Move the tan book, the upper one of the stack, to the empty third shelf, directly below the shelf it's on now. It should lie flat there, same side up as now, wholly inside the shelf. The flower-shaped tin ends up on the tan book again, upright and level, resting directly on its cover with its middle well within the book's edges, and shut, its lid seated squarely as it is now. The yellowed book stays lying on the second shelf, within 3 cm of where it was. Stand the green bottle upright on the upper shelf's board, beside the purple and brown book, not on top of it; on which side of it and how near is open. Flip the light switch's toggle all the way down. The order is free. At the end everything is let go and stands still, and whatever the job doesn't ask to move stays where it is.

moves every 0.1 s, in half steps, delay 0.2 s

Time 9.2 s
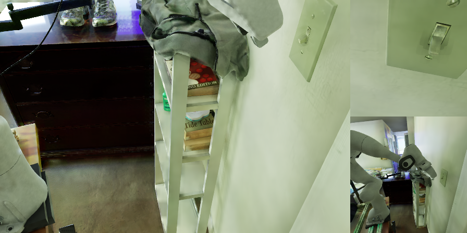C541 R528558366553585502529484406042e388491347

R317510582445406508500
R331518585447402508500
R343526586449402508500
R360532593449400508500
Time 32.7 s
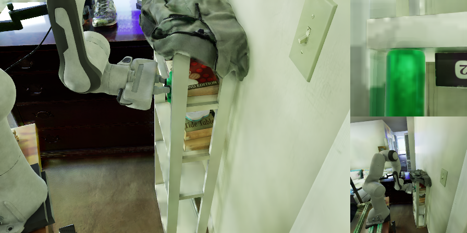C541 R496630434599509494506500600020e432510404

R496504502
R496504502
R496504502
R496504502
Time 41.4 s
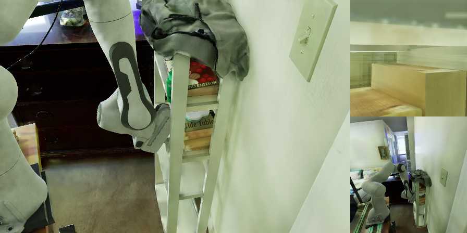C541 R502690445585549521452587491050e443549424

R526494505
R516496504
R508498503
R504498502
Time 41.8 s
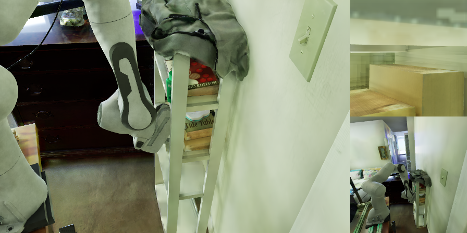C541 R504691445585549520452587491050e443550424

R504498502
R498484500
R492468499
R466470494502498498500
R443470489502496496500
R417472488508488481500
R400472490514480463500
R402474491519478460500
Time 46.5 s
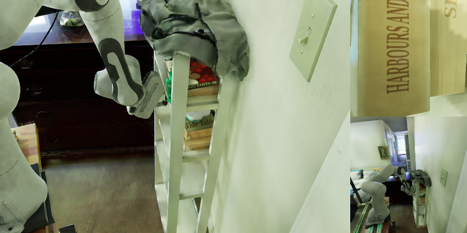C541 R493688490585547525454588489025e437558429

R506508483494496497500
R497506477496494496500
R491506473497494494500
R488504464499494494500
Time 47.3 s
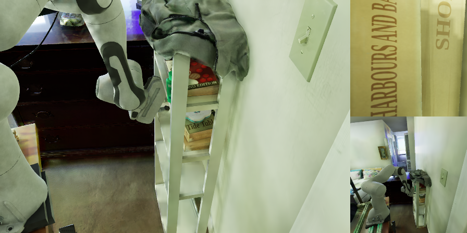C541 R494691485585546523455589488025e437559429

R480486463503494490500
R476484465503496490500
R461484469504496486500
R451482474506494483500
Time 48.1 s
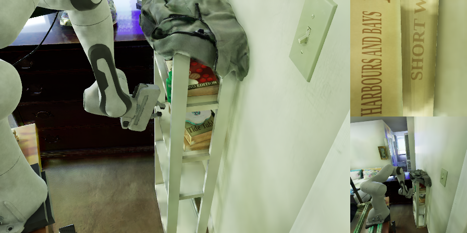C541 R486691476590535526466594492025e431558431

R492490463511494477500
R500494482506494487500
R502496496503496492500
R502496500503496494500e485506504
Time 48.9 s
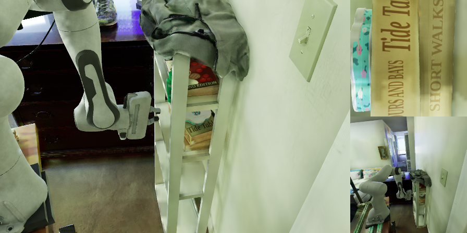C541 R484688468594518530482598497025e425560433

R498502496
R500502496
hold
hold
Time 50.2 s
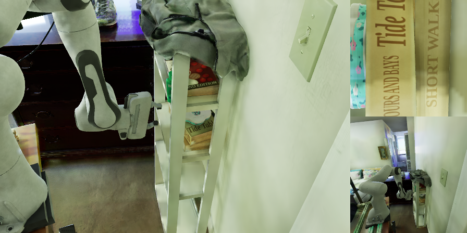C541 R485689469593520530479598498070e424560433

R558488537489516525500
R555486533492510515500
R559484533497506506500
R565482534
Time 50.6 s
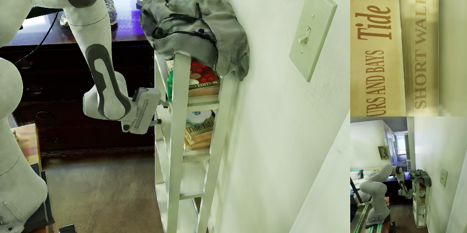C541 R489690472591536523464593495070e430557431

R573482535
R578480537
R584480538
R584480538
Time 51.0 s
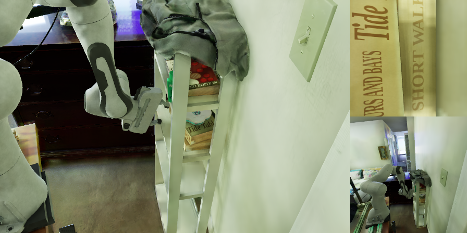C541 R489690472590539522462592495070e431556431

R584478538501502494500
R582478538501502494500
R582478538501502492500
R582478538501502492500
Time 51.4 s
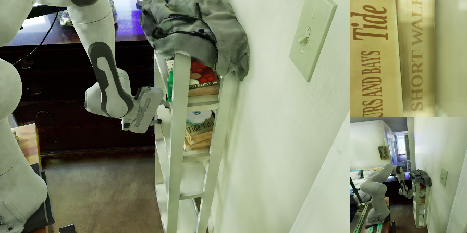C541 R489691472589540521460592495070e432556430

R582478538501502492500
R582478538501502492500
R582478538501502492500
R582478538501502492500
R582478538501502492500
R582478538501502492500
R582478538501502492500
R582478538501502492500
R500500500500500500500
hold
R492502499
R496500500
R496500500
R496502500e498500502
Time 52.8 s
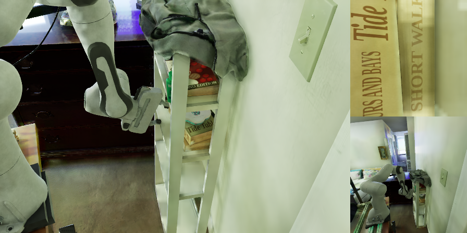C541 R489691472589540521460592494070e432556430

Re498500502
hold
hold
hold
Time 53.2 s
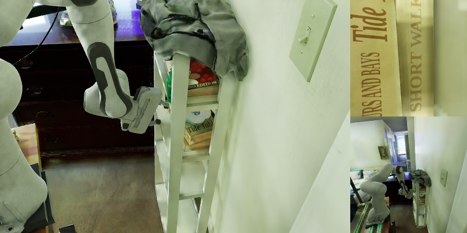C541 R488691472589540521460592495070e432556430

hold
R499490510500502498493
R498478518498504496493
R510478521498504496495
R521476525498504496505
R536480522
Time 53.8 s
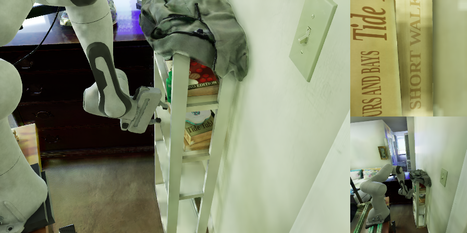C541 R488690472590539521461592495060e431556431

R544486517
R545492513494502497500
R543498513494502499500
R539504513494500501500
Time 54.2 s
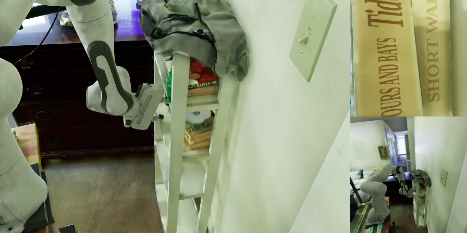C541 R491688474591537521463593498061e431556431

R537510512494500503500
R537512512492500503500
R535514512492498501500
R529512511494498501500
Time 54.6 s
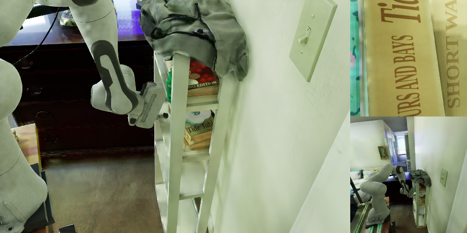C541 R495687475591536520463593498061e432556430

R521512510494498501500
R515510510494498501500
R513508510494496501500
R513506510494496503500
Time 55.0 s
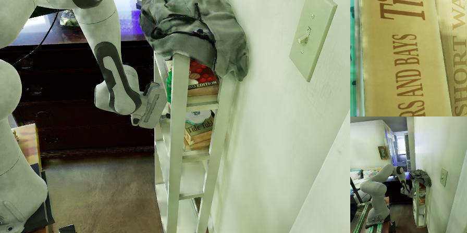C541 R498688475591536519463593498061e434558430

R513506510494498503500
R513504508494498501500
R509504505
R504504502
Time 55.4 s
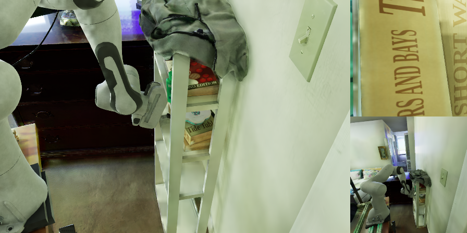C541 R499688476591537519463593496061e434558430

R498504502
R494502501
R494500501
hold
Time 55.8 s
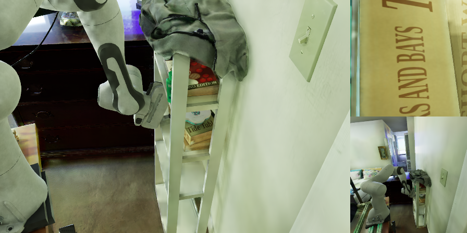C541 R500689476591538519463593495061e435559430

hold
hold
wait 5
R500498500500500500460
R500498500500500500460
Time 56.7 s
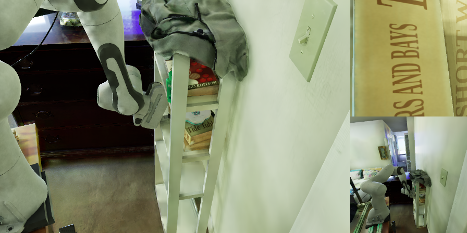C541 R499689477591538519462593495061e435559430

R498498500500500500460
R498500498500500502460
R498502498500500502460
hold
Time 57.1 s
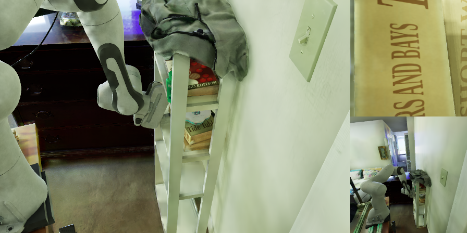C541 R500689477591537519463593495048e435559430

hold
R490496497503500492490
R484490496504502484490
R472482495506502468490
R459478491509504457460
R453478492511506453460
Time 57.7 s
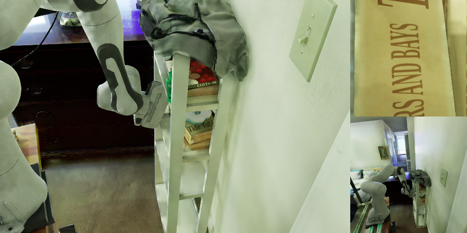C541 R500688477592533519467594495045e434559430

R449480492513506453460
R460480499510512463460
R475476505509516471460
R492474517508528481461
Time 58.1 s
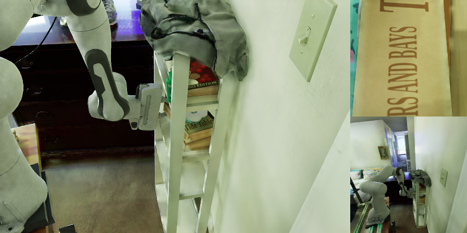C541 R494686475597515519485599497040e428563432

R501470524506536485490
R507474527502542486490
R507480527497544488490
R508492519497538492490
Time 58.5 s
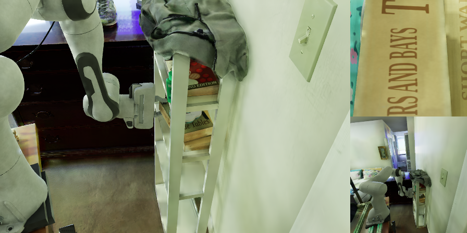C541 R490684477599510508490600502040e425567433

R509502513497532494490
R509512505496524496490
R508516499496516498490
R506516499498512500490
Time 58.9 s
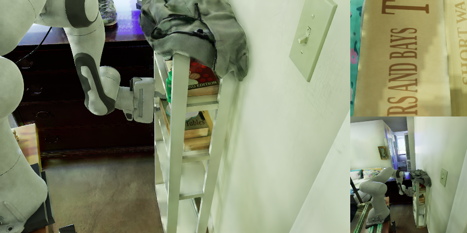C541 R490684480599511493490599503040e426570433

R504520496500510504490
R503518494502510504490
R503518494504510502490
R501516494504510502490
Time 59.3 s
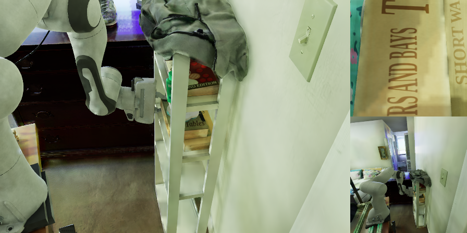C541 R491686481599511491489599501040e427573433

R501516492504510502490
R501516492504510502490
R501516492504510502490
R499518492504508502490
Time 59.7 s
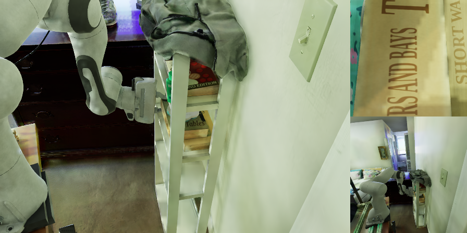C541 R491686481599511491489599501040e427573433

R497518490504506502490
R495518487504504502490
R495518487
R493516487
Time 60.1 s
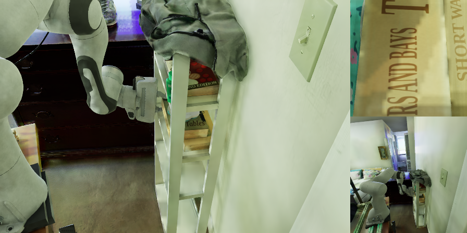C541 R492686481599511488489599501040e427574433

R493516487
R493516487
R493518487504504502515
R493520487504504502515
R479520488505502513514
R470506499504498517500
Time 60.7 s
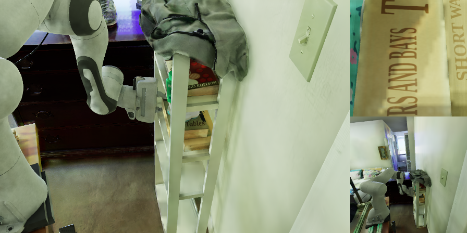C541 R492687481598512487488599502045e427574433

R452486511504496515500
R432482512503496512500
R425478503501490508500
R426472493500484504500
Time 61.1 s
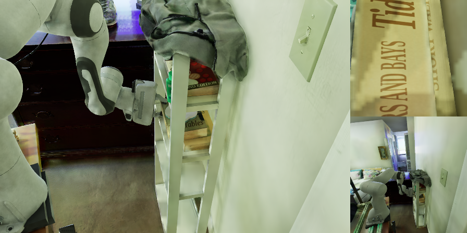C541 R489690480597518484482598504053e428575433

R452470460500468498500
R476468433503456494500
R499466401503438490500
R516460377503426490500
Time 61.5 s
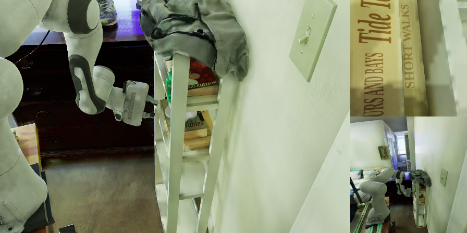C541 R480692479597523489478597504053e426572433

R520456363501420490500
R517452357501418492500
R509452372501422494500
R501450389503426494500
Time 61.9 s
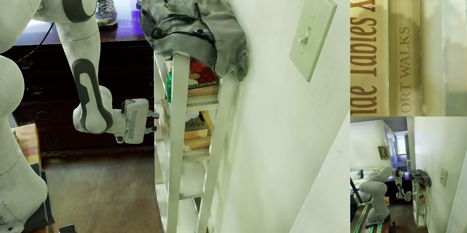C541 R483695461596518520482598500053e424567434

R493452423503440494500e443490509
R488460450502450496500e447500508
R484468482502464496500
R484474502502472498500
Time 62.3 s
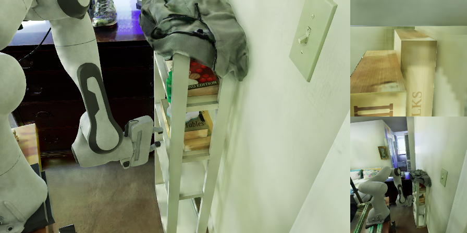C541 R487692442587516546484599496053e421566434

R484476512502478498500
R488476515502482500500
R490476513502482500500
R491476511502484500500
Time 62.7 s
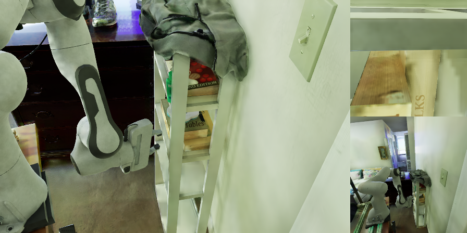C541 R486691440584515552485599495053e418568435

R491478507500486500500
R492482503500492500500
R492486503
R496490504
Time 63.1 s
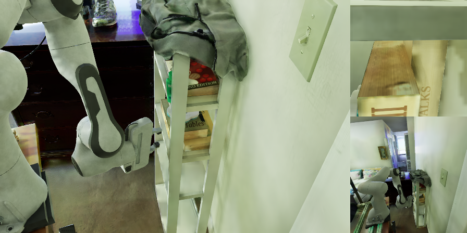C541 R485690441581514557486599495053e417567435

R500492504
R502494502
R504498500
R504500498
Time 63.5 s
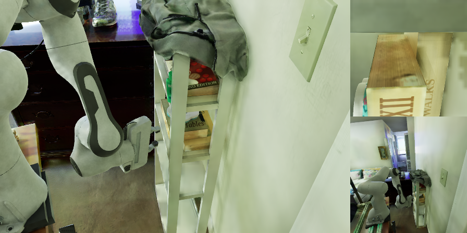C541 R484689442580514559486599495053e415567435

R504504496
R504504496
R504506496
R502506498
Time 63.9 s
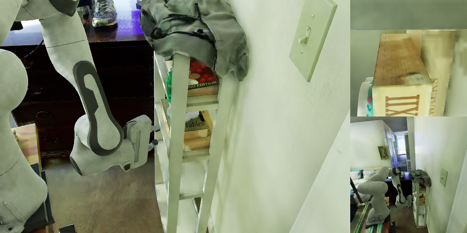C541 R484688442580514559486599495053e415566435

R500504500
R500504502
R498504504
R498504504
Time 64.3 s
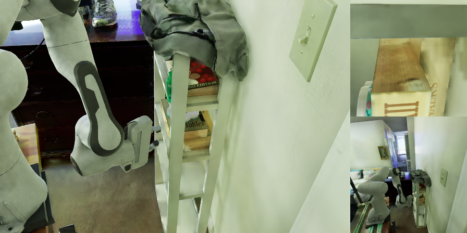C541 R485688441580514558486599495053e416566435

R514504504500496500514
R532504504500490498514
R546502505500490498509
R554502506502490498500
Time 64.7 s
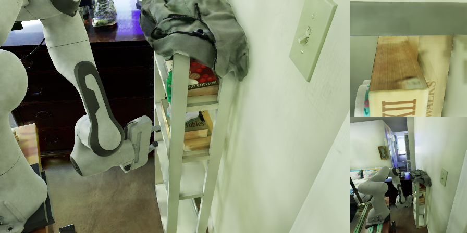C541 R485688441579515559485599494063e416566435

R547506510502492498500
R537508512
R526510515
R522512517
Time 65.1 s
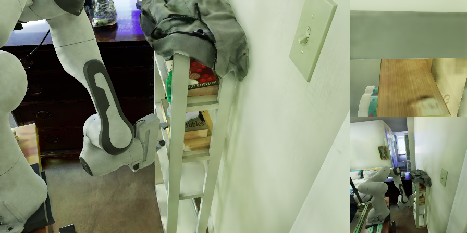C541 R491687442577515562486599493067e419566435

R522512517
R524510515
R525510513e483526504
R525508511e481524504
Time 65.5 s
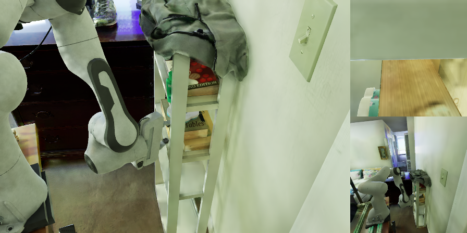C541 R494687445577515562486599494067e420565434

R517508508
R509510507
R504512504
R502512504
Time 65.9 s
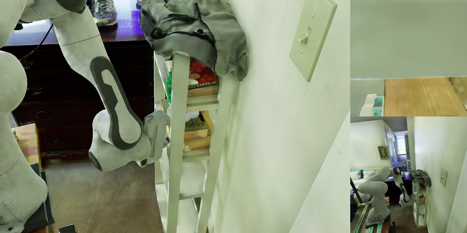C541 R497686446578515561486599493067e421565434

R502512504
R502512504
R502512504
R500510502
R500508500
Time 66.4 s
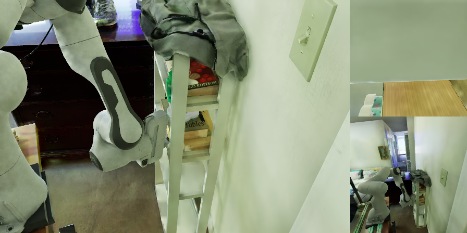C541 R497687446577515562486599494067e420566434

hold
hold
R502494498
R502492498
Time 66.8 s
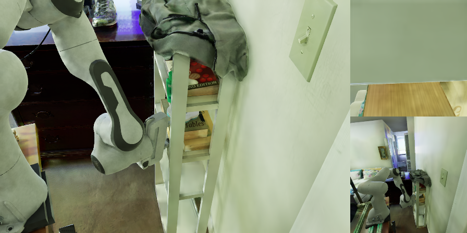C541 R497688447575515564486599493067e418569435

R500494498
R500494498
R500494498
R500494498
R498494498
R498496500
R498496500
R498496500
